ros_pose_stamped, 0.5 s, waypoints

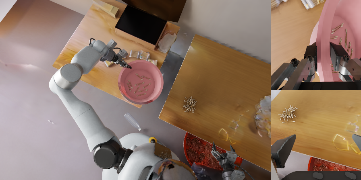R 291 -338 196, 77 21 -60, 27 -96 0, 98. L 509 384 143, 20 -58 -79, -39 -78 49, 22. Camera 109 138 1314, 22 11 -97, 44 -90 -1
right_pose: {position: {x: 0.2914, y: -0.3384, z: 0.1963}, orientation: {x: -0.885, y: -0.120, z: -0.445, w: 0.059}}
right_gripper: {position: 0.0984}
left_pose: {position: {x: 0.5094, y: 0.3837, z: 0.1430}, orientation: {x: 0.932, y: -0.161, z: 0.155, w: 0.287}}
left_gripper: {position: 0.0219}

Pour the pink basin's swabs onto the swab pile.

left_pose: {position: {x: 0.5249, y: 0.3070, z: 0.1774}, orientation: {x: 0.919, y: -0.244, z: 0.164, w: 0.260}}
left_gripper: {position: 0.0000}
